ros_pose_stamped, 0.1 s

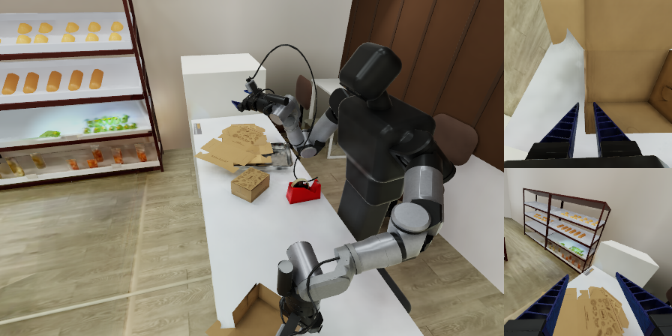R 409 -502 428, 54 -84 0, -79 -51 34, 90. L 429 413 52, 0 0 -100, 64 -77 0, 29. Camera 658 762 879, -20 -80 -56, -97 24 1
right_pose: {position: {x: 0.4087, y: -0.5025, z: 0.4276}, orientation: {x: 0.669, y: -0.227, z: 0.553, w: 0.441}}
right_gripper: {position: 0.0895}
left_pose: {position: {x: 0.4294, y: 0.4127, z: 0.0515}, orientation: {x: -0.940, y: -0.342, z: -0.002, w: 0.000}}
left_gripper: {position: 0.0295}

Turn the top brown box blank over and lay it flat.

right_pose: {position: {x: 0.4377, y: -0.4992, z: 0.3826}, orientation: {x: 0.737, y: -0.138, z: 0.513, w: 0.418}}
right_gripper: {position: 0.1032}
left_pose: {position: {x: 0.4293, y: 0.4125, z: 0.0517}, orientation: {x: -0.940, y: -0.341, z: -0.002, w: 0.000}}
left_gripper: {position: 0.0298}
